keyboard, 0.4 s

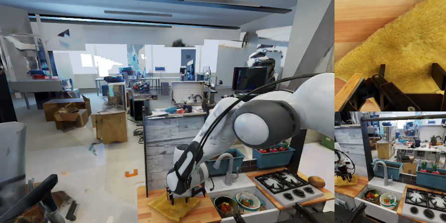R 64 690 647, -3 100 7, -99 -2 -15, 70. Camera 711, 0 28 96, 100 0 0

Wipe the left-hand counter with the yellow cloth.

> d29 w5 x1
